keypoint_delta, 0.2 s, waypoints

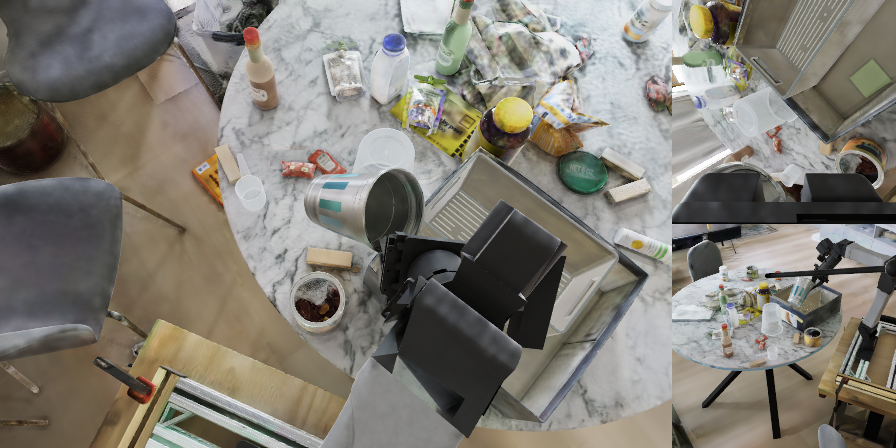R 57 494 161, 4 81 58, -10 58 -81, 5. Camera 749, 0 94 35, 100 0 0

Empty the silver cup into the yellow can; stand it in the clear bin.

R525490512527503493533497499
